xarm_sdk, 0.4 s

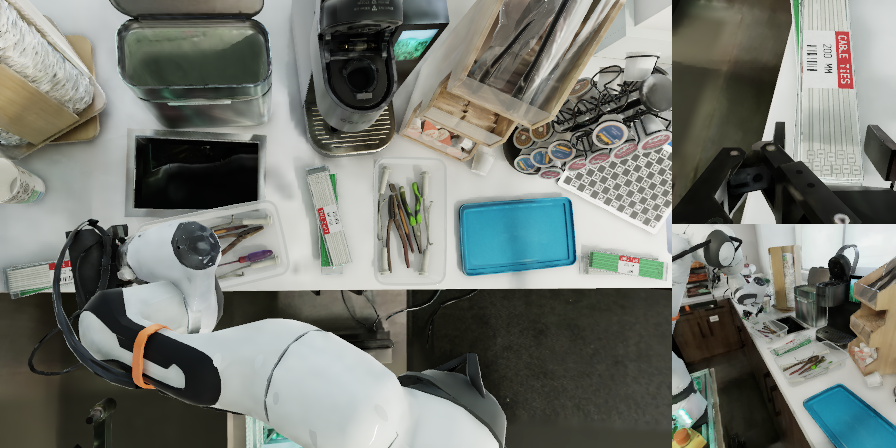R 415 515 52, -11 61 -78, 99 16 -2, 62. Camera 447 205 891, 6 -16 -98, -2 -99 16
arm.set_servo_cartesian([415.5, 515.0, 52.1, -178.7, -38.7, 98.4])
arm.set_gripper_position(597)

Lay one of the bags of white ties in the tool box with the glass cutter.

arm.set_servo_cartesian([419.7, 521.7, 44.0, -179.9, -39.8, 99.5])
arm.set_gripper_position(601)
